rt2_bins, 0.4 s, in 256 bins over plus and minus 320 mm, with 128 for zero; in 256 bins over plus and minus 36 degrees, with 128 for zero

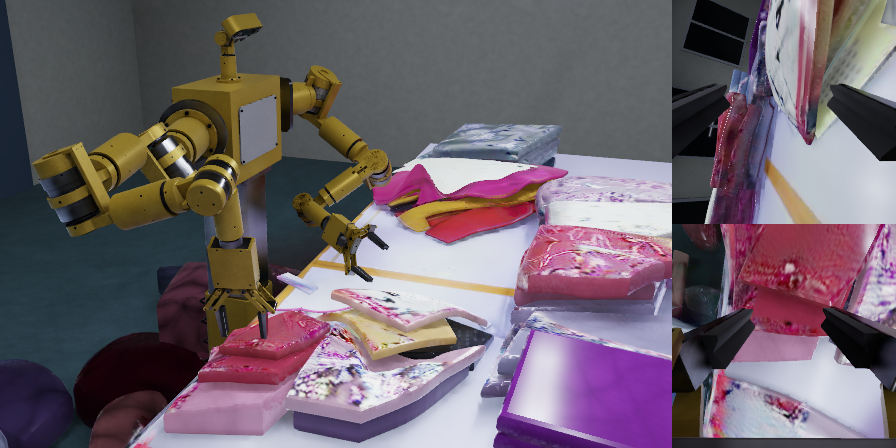R 293 -613 181, -5 24 -97, 97 23 1, 69. L 401 -29 108, 82 -52 -23, -36 -16 -92, 91. Camera 903 -1735 877, -32 88 -34, 94 35 0

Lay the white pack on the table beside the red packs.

0 128 128 128 128 128 128 58 119 120 127 131 122 111 0
